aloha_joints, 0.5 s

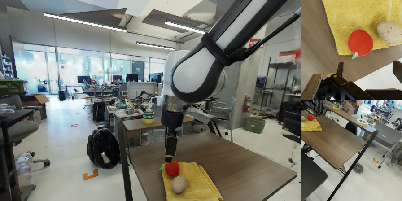R joints 24 43 2 -101 -2 147 -34, 605 292 110, 4 3 -100, -87 49 -2, 80. Camera 266 513 372, 90 -39 -17, -39 -92 3
[0.413, 0.746, 0.030, -1.758, -0.039, 2.562, -0.589, 0.90]

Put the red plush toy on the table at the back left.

[0.469, 0.688, -0.040, -1.943, 0.082, 2.798, -0.245, 0.90]
